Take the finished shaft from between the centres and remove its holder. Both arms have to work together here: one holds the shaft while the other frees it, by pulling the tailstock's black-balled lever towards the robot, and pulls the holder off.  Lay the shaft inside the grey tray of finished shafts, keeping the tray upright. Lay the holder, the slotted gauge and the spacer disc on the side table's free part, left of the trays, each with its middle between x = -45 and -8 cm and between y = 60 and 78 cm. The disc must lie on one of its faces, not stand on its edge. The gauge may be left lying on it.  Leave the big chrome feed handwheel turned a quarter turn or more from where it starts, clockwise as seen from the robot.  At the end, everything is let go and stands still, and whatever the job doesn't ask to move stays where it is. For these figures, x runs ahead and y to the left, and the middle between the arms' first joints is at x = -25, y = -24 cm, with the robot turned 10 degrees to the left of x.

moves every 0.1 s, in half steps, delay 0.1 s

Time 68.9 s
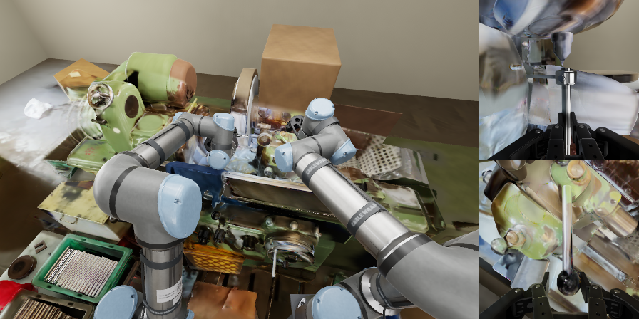C547 R559675407505597525590485542046 L491681454518541590508409540012

R531502515499488496500 L494476470
R533502516499486496500 L491474469
R528502513499488496500 L493478475
R531500515499486496500 L493474473
R532500518499486496500 L493470473
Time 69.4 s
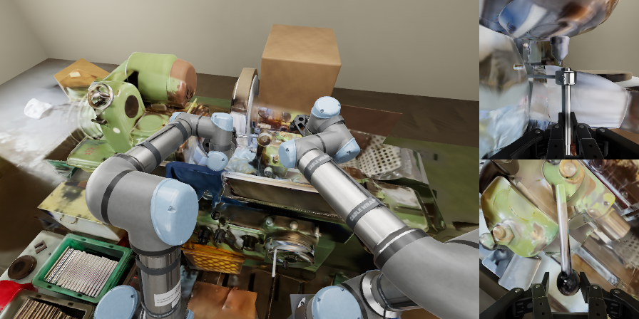C547 R564675410505597525586483548046 L490678450518541590508409540012

R527500516499488498500 L494474477
R528500520499488498500 L492468477502502499490
R529500522499488498500 L492466477
R526500519499488498500 L493468481
R526500520499488498500 L491464482503502501490
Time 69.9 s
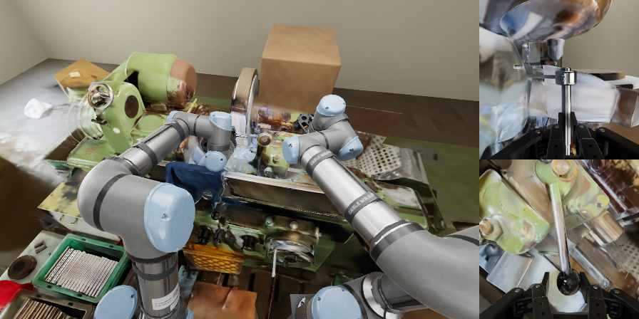C547 R569675413505597525583482553046 L490674447519540590508408540012

R528500524499486496500 L490460482504504501490
R524500521499488498500 L491464486
R525500523499488496500 L491462486
R526500527499486496500 L491460486
R523502522499488498500 L492464488502502499490
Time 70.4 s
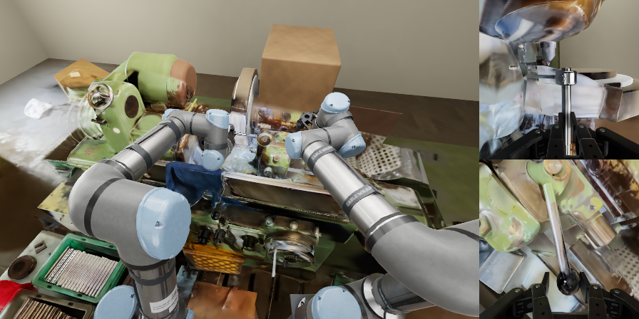C547 R573675416505597525579481558046 L489669445520539590508408538012

R515490514499492498500 L491462486504502499490
R510478503 L492458488
R504474499 L492460488
R500466494 L490460489504504499490
R499458490 L489460487
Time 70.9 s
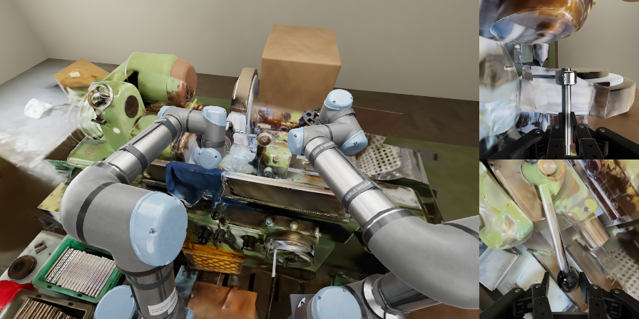C547 R575673417505597525577481561046 L488664443521538590508407537012

R499460490 L490462489
R498458488 L492462488504504499490
R498456488 L492462488
R498458488 L492462488
R498456488 L492462488504502501490
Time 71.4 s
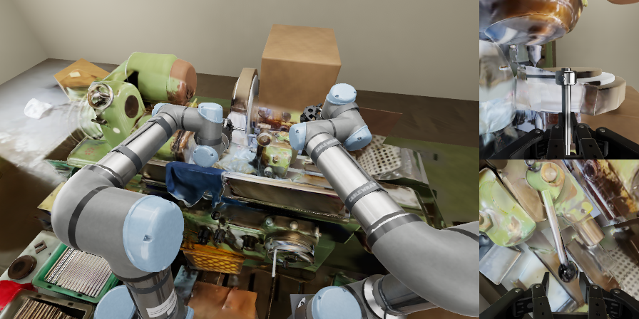C547 R575667416505597525577481561046 L487659441523537590508407536012

R498454488 L492460488
R498454488 L492458488504502501490
R498452488 L492458488
R497450486 L492458488504504499490
R497452486 L492458488
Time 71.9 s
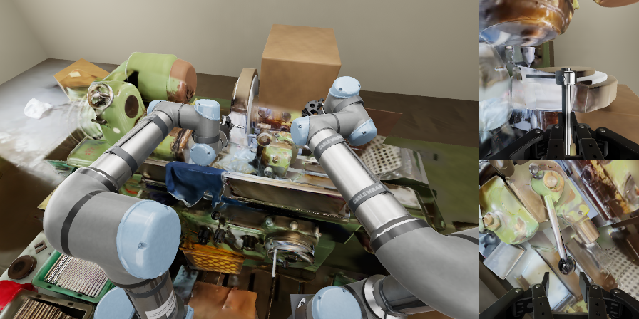C547 R574661414504597525577481561046 L486654440524535590509406534012

R497450486 L492458488504504499490
R497450486 L492458488
R497452486 L492458488506502498490
R498460488 L492468490
R499468492 L494476494
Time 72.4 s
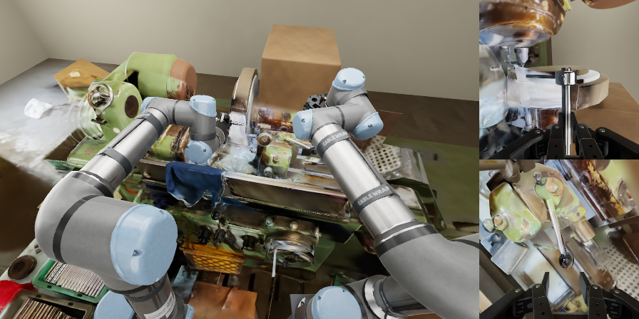C547 R574654412504597525577481561046 L485649438525534591509406533012

R500474494 L494486496
R499480496 L497492497
R499484496 L497494497
R499486496 L497496497
R499488496 L497496497
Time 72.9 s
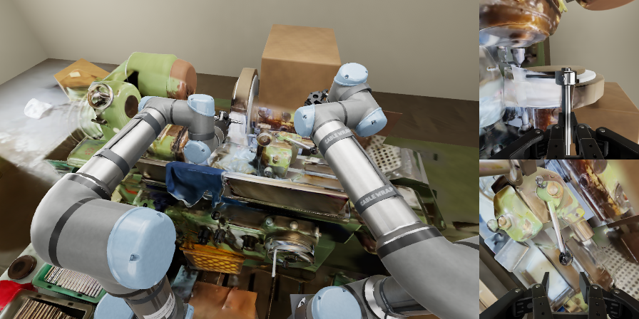C547 R574651412504597525577481561046 L485647438526533591508405532012

R501488496
R501488496
R501488496
R499490498
R499490498
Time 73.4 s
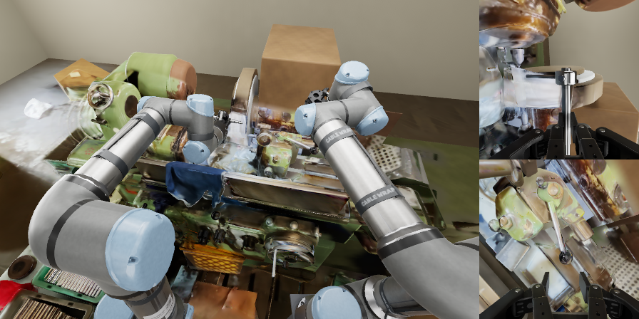C547 R574649411504597525577481561046 L484647437526532591508405531012

R499490498
R499490498
R499488496
R499490496
R501492497
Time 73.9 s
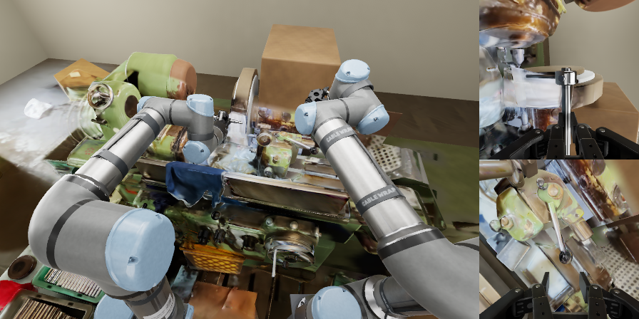C547 R573648411504597525577481561046 L484647437526532591508405531012

R501494497
R501496497
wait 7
L506496492500504500490
L520488467500514500490
L544476432500530500490
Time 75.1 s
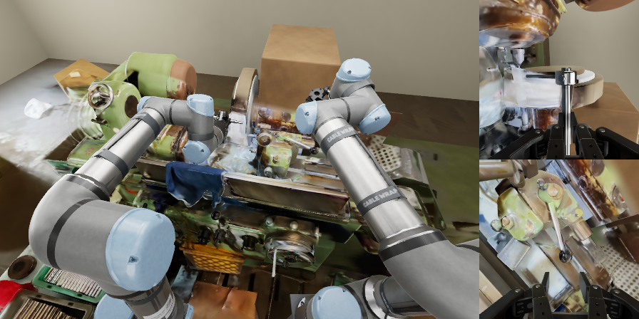C547 R574647410505597525577480561046 L485647437527532591509405531012

L566462386502546499490
L584452341504562499490
L596442305505572496490
L599440281507576495490
L592442274509574495490
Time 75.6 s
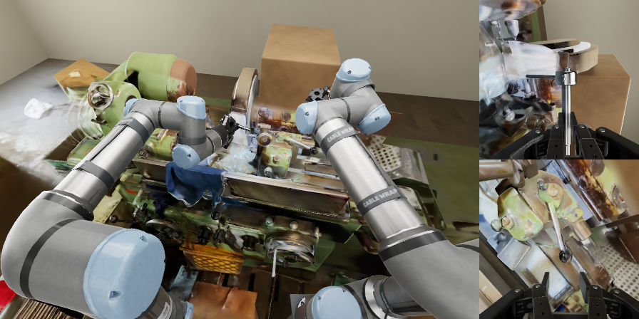C547 R574647410505597525577480561046 L496640417551531580516405527012

L579448292509566495490
L558460333509550495490
L537474387505534496490
L520484431503520497490
L510492462501510497490
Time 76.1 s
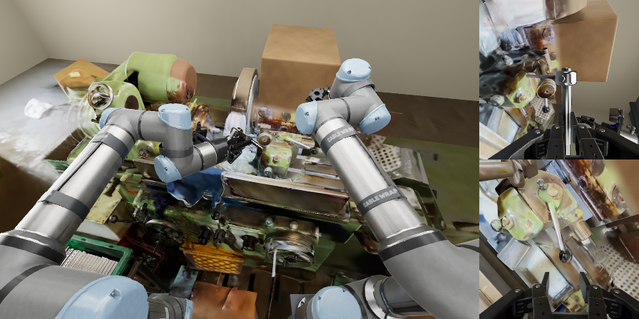C547 R574647410505597525577480561046 L506634391572527564520404518012

L504496482
L501500491
L499500496
hold
hold
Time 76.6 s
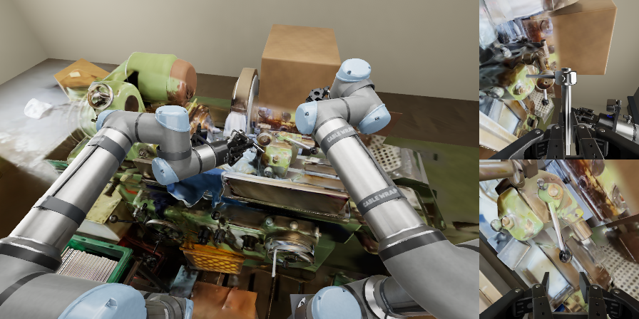C547 R574648410505597525577481561046 L507633389574526562520403517012

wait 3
R487496505499498503500
R455484510494498506500
R404468517486496515500
R348446520476494523500
R293428516468494530500
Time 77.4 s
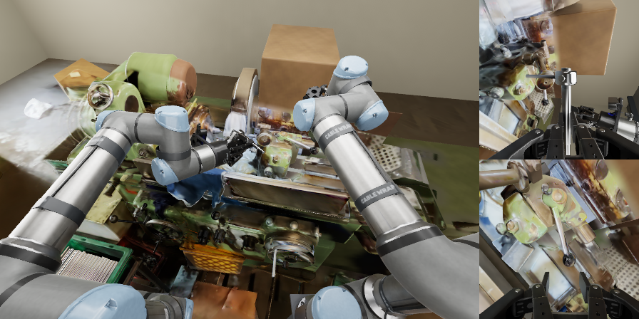C547 R567645412501598522577486563046 L507633389574526562519403517012

R251414505459492534500
R296430500465494527500
R282424484461496527500
R276420467456496526500
R264416452452498526500
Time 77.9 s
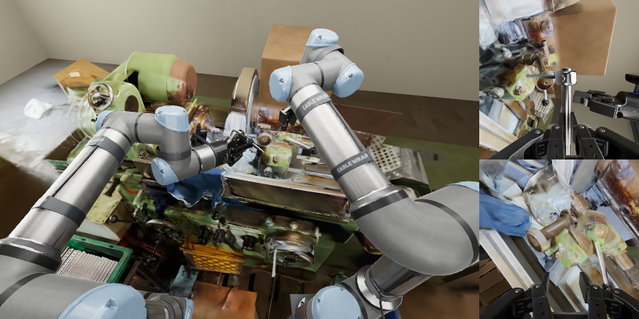C547 R534634412485599503575510566046 L507633389574526562519403517012

R314432455462498520500
R327436449464498517500
R353446450467500514500
R383456457474500509500
R418468467481500507500
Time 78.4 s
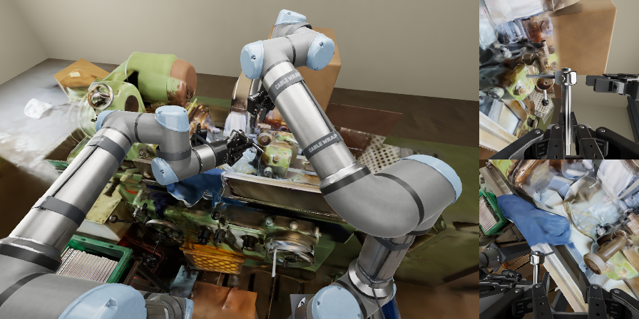C547 R506624406475595483572530562046 L507633389574526562519403517012

R450480479488500502500
R473488488494500502500
R487494494
R494496496
R497498499
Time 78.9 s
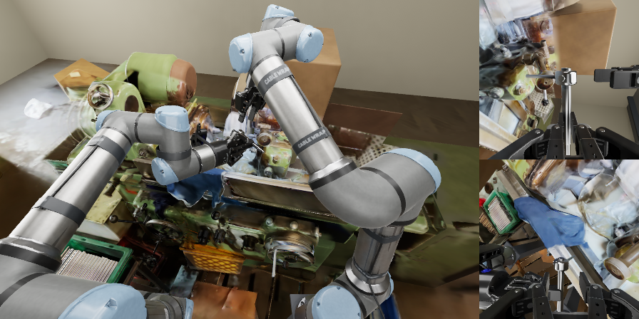C547 R500622403474594478572534561046 L507633389574526562519403517012

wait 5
R497512497
R494522494
R489534493
R488536489
R485540488
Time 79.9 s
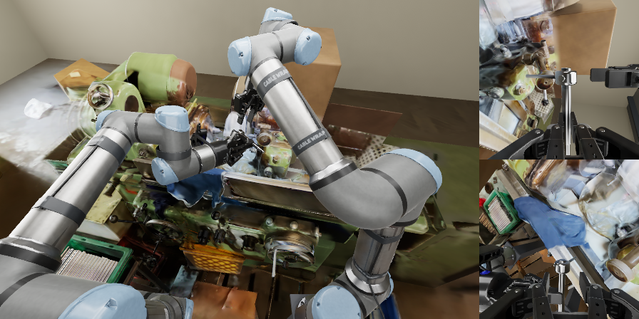C547 R499625403474594478572534560046 L507633389574526562519403517012

R485542488
R485542488
R485544488
R485544488
R485544488
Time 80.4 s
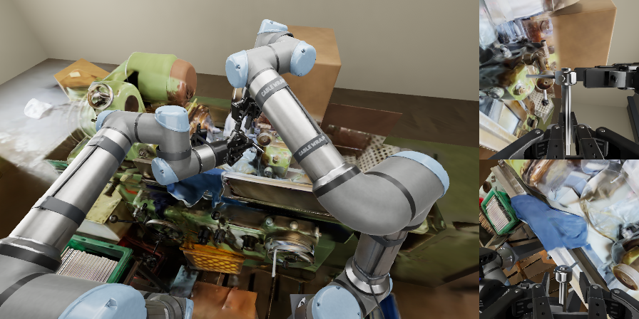C547 R497632401474594478572534560046 L507633389574526562519403517012

R488532489
R493520492
R496510495500500500460
R499504496500500500460
R499502498500500500460
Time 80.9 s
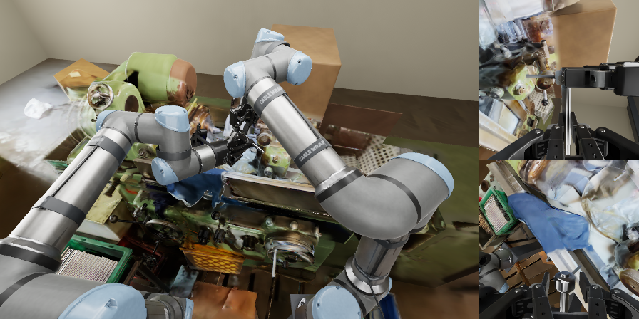C547 R495636400474594478572534560046 L507633389574526562519403517012

hold
R499500498500500500464
R500498500500500500471
R500498500500500500471
R500498500500500500471
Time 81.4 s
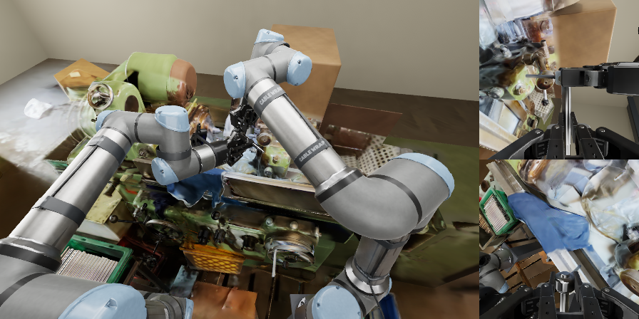C547 R495635400474594478572534560029 L507633389574526562519403517012

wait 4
R493500509
R485502518
R478502527
R473502531
R478502527
R480500528
R484498527
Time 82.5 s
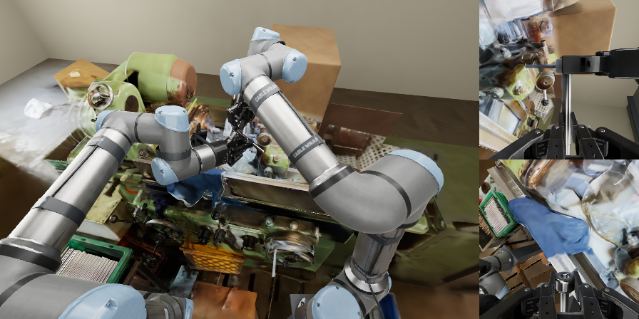C547 R492635403474594478572534560029 L507633389574526562519403517012

R486498526
R497492527
R506488528
R514482529
R521476531
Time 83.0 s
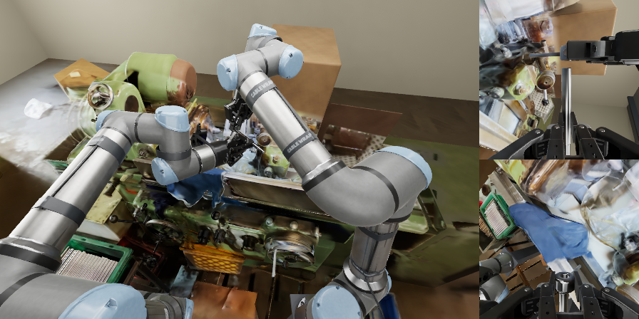C547 R491634407474594478572534561029 L507633389574526562519403517012

R523474530
R526474531
R521482524
R515488518
R510496511
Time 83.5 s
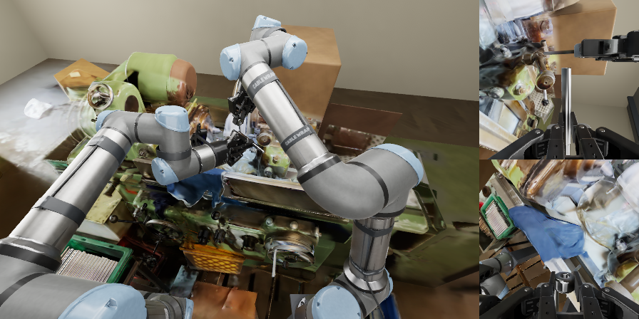C547 R494630411474594478572534560029 L507633389574526562519403517012

R506500506
R503502503
R503502503
R503504501
hold
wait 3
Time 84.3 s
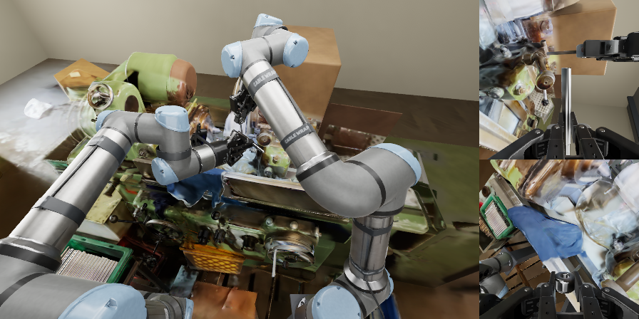C547 R495630412474594478572534560029 L507633389574526562519403517012

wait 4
R500496500
L487502505499496503490
L452510519497488503490
L394522542491472505490
L326536559486454509490
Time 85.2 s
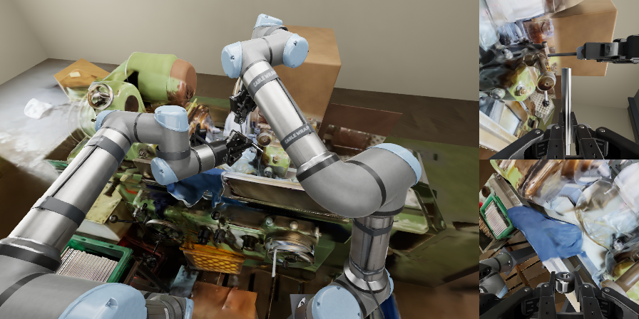C547 R495630412474594478572534560029 L504634390572527564520404519012

L255552568479436512490
L292544552480446509490
L247554541476434511490
L210564520470424511490
L262554510475436509490
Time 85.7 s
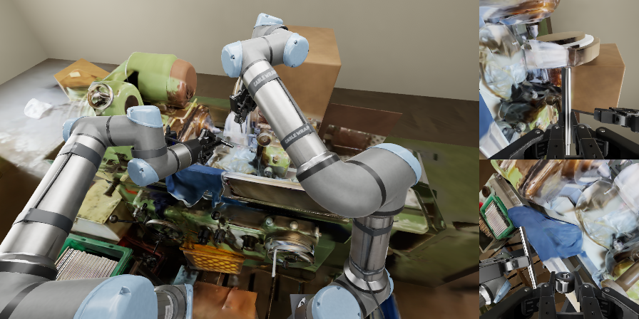C547 R495629412474594478572534560029 L470641399548538579517408534012

L225564485469426509490
L298548480477444506490
L265558454472434504490
L242568424467424503490
L291556430473436501490
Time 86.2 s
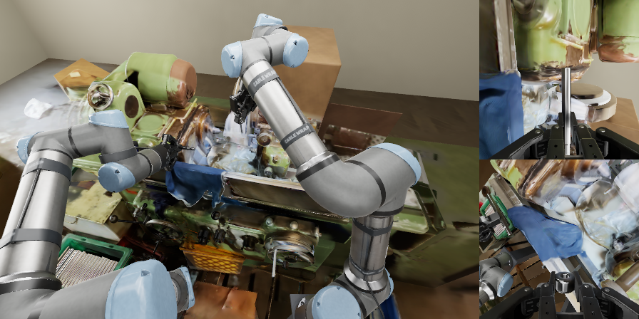C547 R495630412474594478572534560029 L433650396517551584505414551012

L279562404468430501490
L289564384466426499490
L298566366464424496490
L318564358466428495490
L354556369470438494490
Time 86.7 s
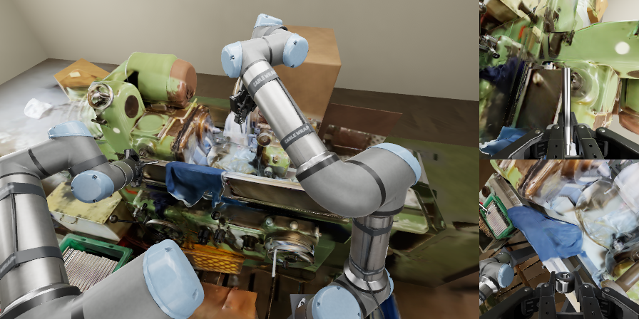C547 R495630412474594478572534560029 L400659380487565575482424563012

L398542396476452493490
L437528431485470495490
L464516460490482497490
L482508479496490499490
L492504490
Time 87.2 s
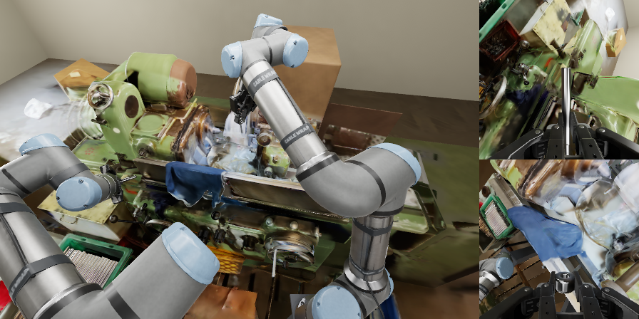C547 R495630412474594478572534560029 L388664368475572564468431565012

L496502495
hold
hold
hold
hold
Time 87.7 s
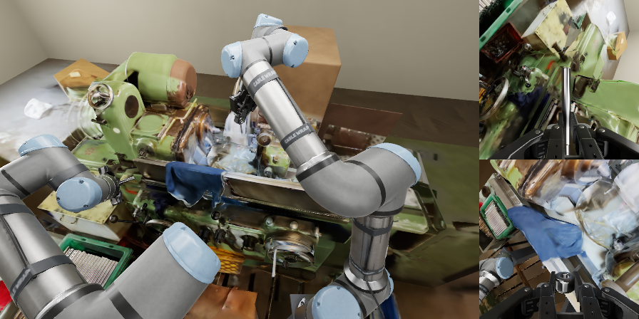C547 R495630412474594478572534560029 L387665368474573564467431565012

hold
L489504500499498498490
L461518491495492498490
L416542479488482496490
L364570457481470494490
L315600426471458491490
L278626388466446487490
L320606400472456487490
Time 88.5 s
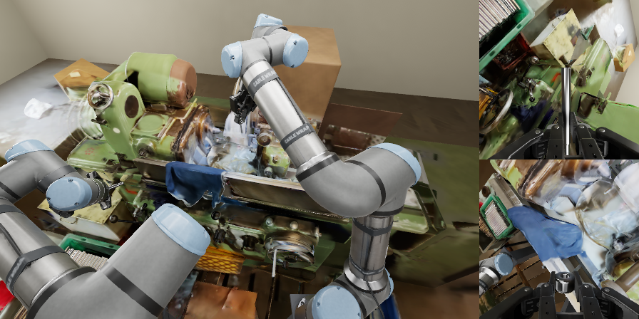C547 R495630412474594478572534560029 L369674362468579553456438565012

L310622364469450483490
L309638326467444478490
L350612352474454480490
L350632311472448474490
L397598354480462479490
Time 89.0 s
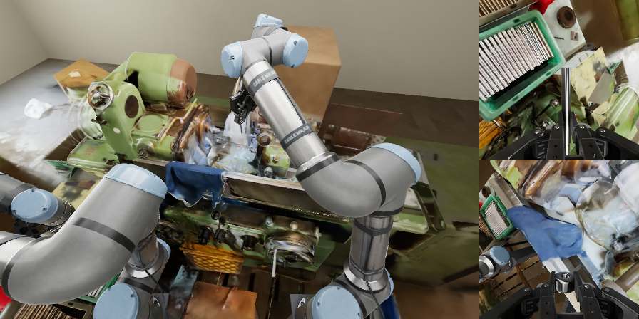C547 R495630412474594478572534560029 L342692341465589530434453559012

L400620313475454473490
L412636274475448466490
L433612311479458471490
L451626284482454466490
L477630273485452463490
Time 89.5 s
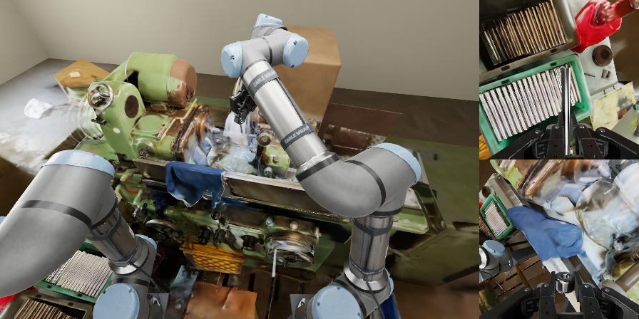C547 R495630412474594478572534560029 L328710312473596512416471546012

L489604319489462470490
L508606313491460467490
L526602321492462467490
L539598329495462468490
L545588351496466472490
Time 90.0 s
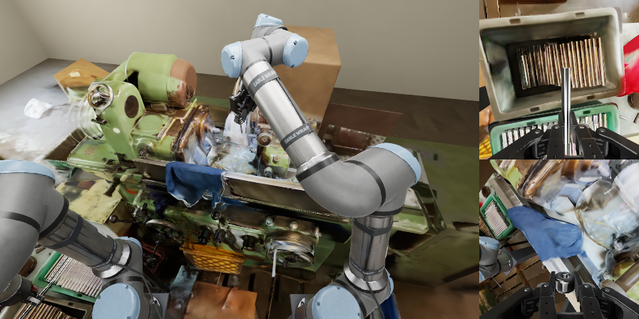C547 R495630412474594478572534560029 L327726283488599502405488528012

L541568388498474477490
L532544427499484485490
L519526457501490491490
L511514477501496496490
L505506490
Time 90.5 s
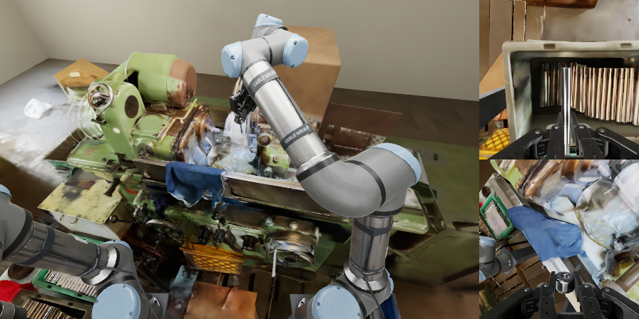C547 R495630412474594478572534560029 L332734270497600500402497518012

L502504495
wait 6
L502510499499500498490
L504522499
L506532498499500496490
L506540500
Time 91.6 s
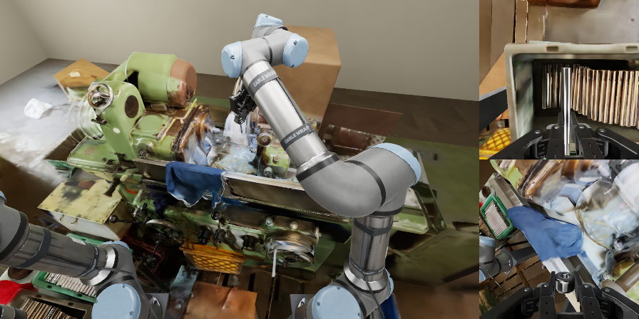C547 R495630412474594478572534560029 L333736269499600500402499517012

L506546500500500494490
L506546500
L506548500
L504548501
L504548501
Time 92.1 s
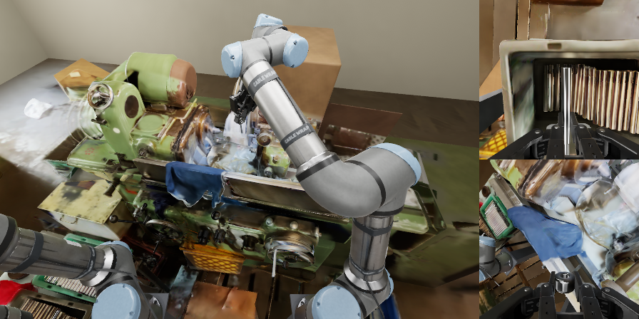C547 R495630412474594478572534560029 L334743268501600500402501517012

L502548499
L502548499
L500548500
L500548500
L500550500
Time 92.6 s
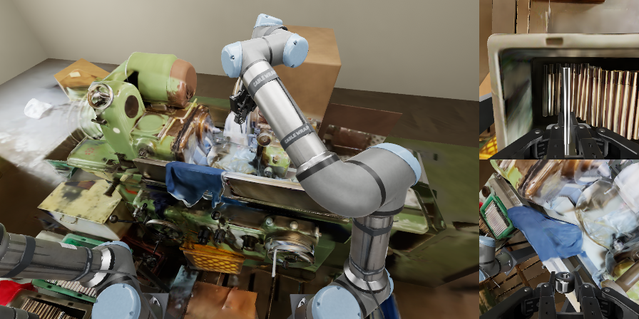C547 R495630412474594478572534560029 L334750268501600500402501517012

L500548500
L500548500
L500548500
L500548500
L500548500
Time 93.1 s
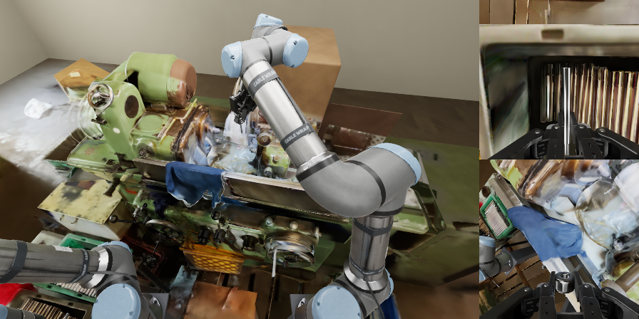C547 R495630412474594478572534560029 L334758268501600500402501517012

L500550500
L500548500
L500548500
L500548500
L500548500
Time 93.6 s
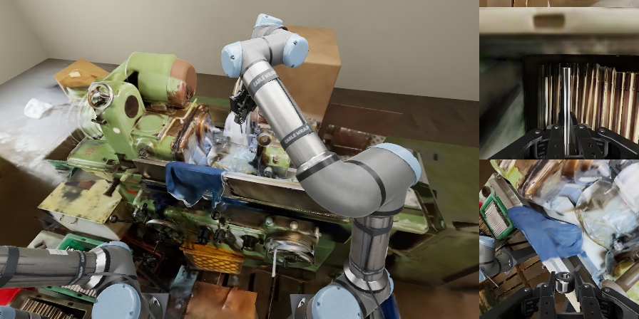C547 R495630412474594478572534560029 L334765268501600500402501517012

L500548500
L500550500
L501538502
L500536500
L500534500
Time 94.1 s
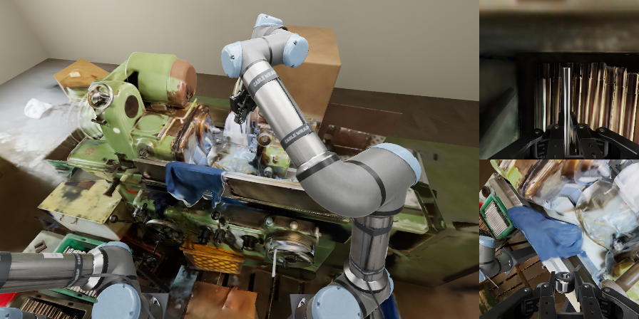C547 R495630412474594478572534560029 L334772268501600500402501517012

L500526500
L500518500
L500510500499500498514
L500506500500500500514
L500502500500500500514
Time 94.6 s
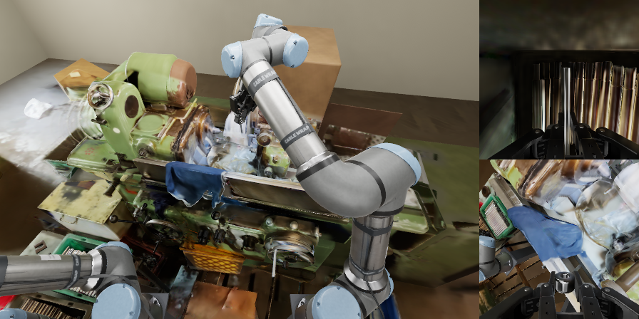C547 R495630412474594478572534560029 L334775269502600500402502517012

L498500501500500500514
L498498501500500500512
hold
hold
hold
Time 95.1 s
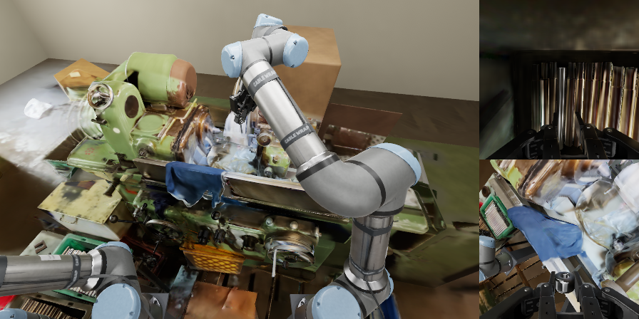C547 R495630412474594478572534560029 L334775269502600500402502517026

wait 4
L499488498
L499476498
L500468500
L502460499
L502456499
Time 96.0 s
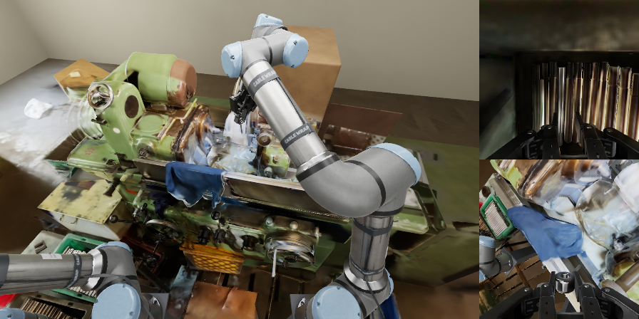C547 R495630412474594478572534560029 L334772268502600500402502517027

L503454501
L503454501
L503452501
L503454501
L503454501
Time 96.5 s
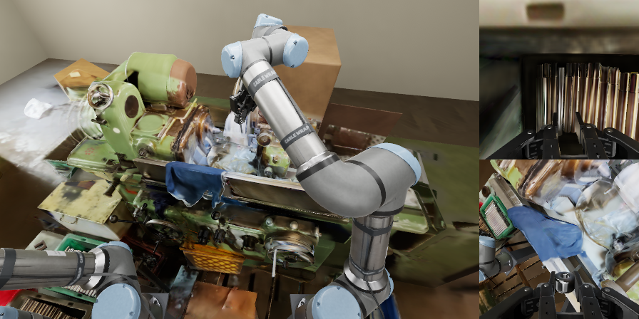C547 R495630412474594478572534560029 L334765269502600500402502517027

L502452499
L502454499
L500452500
L500452500
L500454500
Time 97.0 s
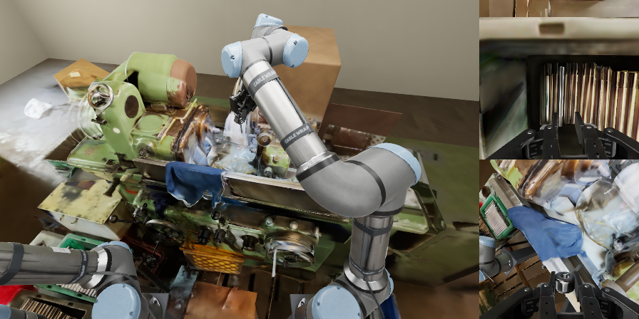C547 R495630412474594478572534560029 L334758269502600500402502517027

L500452500
L500452500
L500454500
L500452500
L500452500
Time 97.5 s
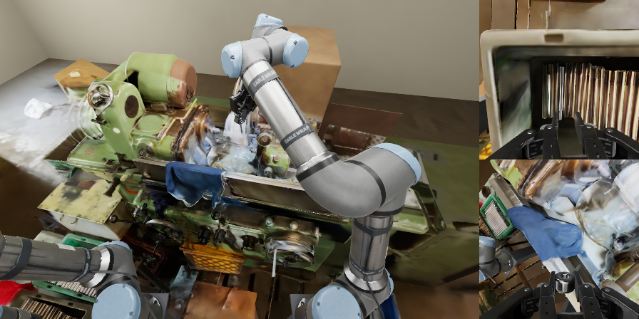C547 R495630412474594478572534560029 L334751269502600500402502517027

L500454500
L500452500
L500452500
L500454500
L499464498
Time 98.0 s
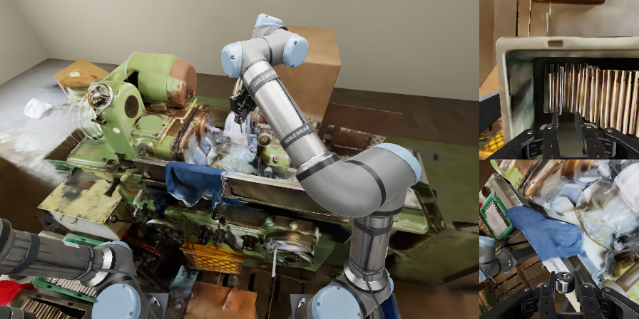C547 R495630412474594478572534560029 L334743269502600500402502517027

L499476498
L499488498
L500494500
hold
hold
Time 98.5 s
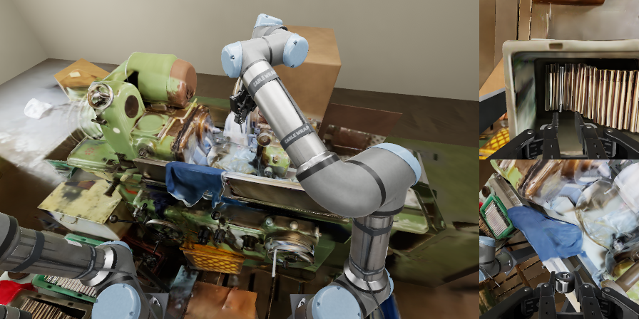C547 R495630412474594478572534560029 L334740269502600500402502517027

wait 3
L498498505498502501500
L488490521498512505500
L478474546498526511500
L464456578496542518500
L457434617494560525500
L453414656495578534500
